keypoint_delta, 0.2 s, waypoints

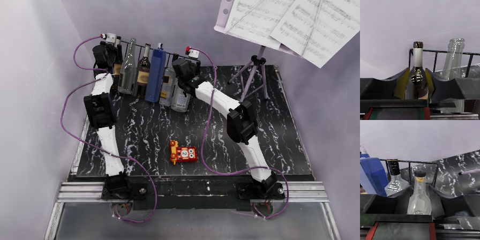R 24 751 730, 14 34 93, 97 13 -19, 53. L -371 751 891, 8 11 99, 98 18 -10, 47. Camera 944, -2 86 51, 100 2 0

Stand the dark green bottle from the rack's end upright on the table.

R500504509500490504508491500 L505499514491493503501490500
